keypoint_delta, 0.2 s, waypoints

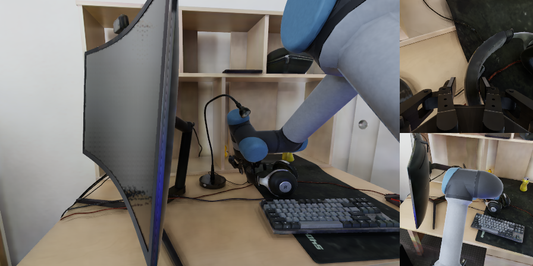R 203 310 795, 25 86 45, 95 -13 -28, 37. Camera 375, 0 18 98, 100 1 0

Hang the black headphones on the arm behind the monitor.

R504518498504500499495501501
